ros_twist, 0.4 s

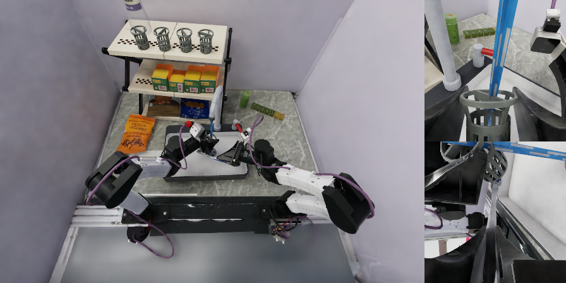R 206 -28 158, 43 87 -23, 12 -31 -94, 12. L 301 3 180, 58 -81 6, -81 -57 11, 58. Camera -131 33 864, 51 -3 -86, -3 -100 2

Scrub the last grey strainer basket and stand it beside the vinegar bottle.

right_twist: {linear: {x: 0.000, y: 0.000, z: 0.000}, angular: {x: 0.00, y: 0.00, z: 0.00}}
right_gripper: {position: 0.000}
left_twist: {linear: {x: 0.000, y: -0.001, z: 0.000}, angular: {x: 0.00, y: 0.00, z: 0.00}}
left_gripper: {position: 0.016}
